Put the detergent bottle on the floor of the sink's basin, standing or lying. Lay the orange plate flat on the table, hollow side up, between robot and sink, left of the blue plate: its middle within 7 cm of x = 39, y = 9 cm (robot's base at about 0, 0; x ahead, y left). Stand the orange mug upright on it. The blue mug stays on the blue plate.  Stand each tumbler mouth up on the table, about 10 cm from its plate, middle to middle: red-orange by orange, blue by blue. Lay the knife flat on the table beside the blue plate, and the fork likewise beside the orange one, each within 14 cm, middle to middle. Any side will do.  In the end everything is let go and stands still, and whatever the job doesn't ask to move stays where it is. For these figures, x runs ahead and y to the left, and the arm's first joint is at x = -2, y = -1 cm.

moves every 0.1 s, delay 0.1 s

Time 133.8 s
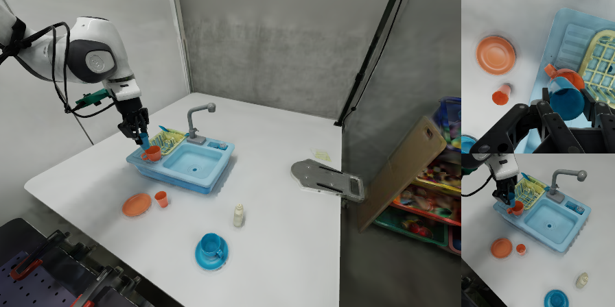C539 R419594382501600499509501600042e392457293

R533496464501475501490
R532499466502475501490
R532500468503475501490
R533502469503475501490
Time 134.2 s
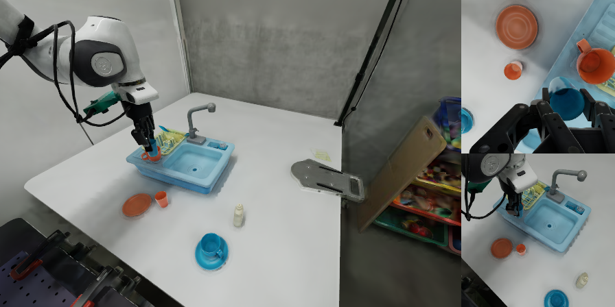C539 R430594371500600497487503599042e396454288

R533503470503475500490
R533505471503475500490
R532506471503475500490
R532508472503475500490
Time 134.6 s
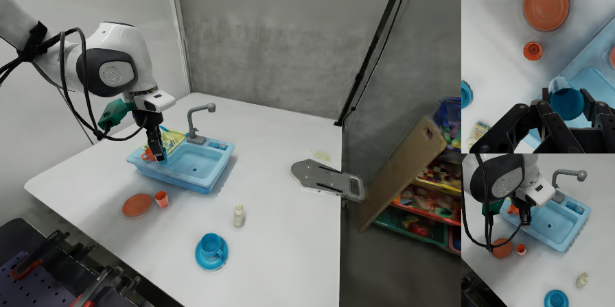C539 R440597362500600497465503594042e400453286

R532510472503475500490
R532512473503475500490
R531515474503475500490
R531519476503474500490
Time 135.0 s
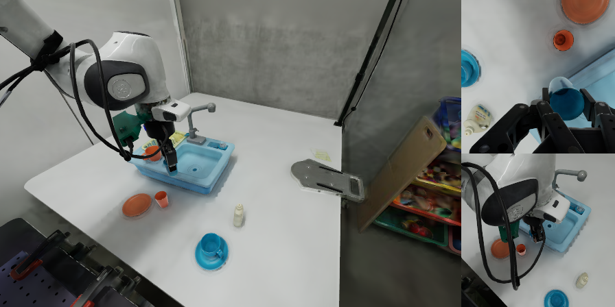C539 R450600353500600497445503584042e404454284

R531523477503474500490
R530526479503475500490
R530529480503475500490
R530530481503475500490
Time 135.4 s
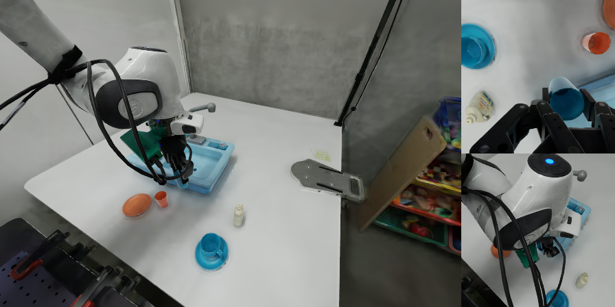C539 R459606345499600497427502569042e410455284

R529532481502475500490
R529533483502475500490
R529534485503475500490
R530535488503475500490
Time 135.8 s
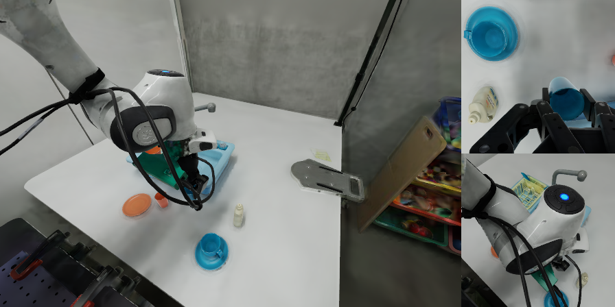C539 R467614336499600497414501550042e418460286

R530537490503475499490
R523528496503482499490
R519528501503486499490
R516526505503489499490
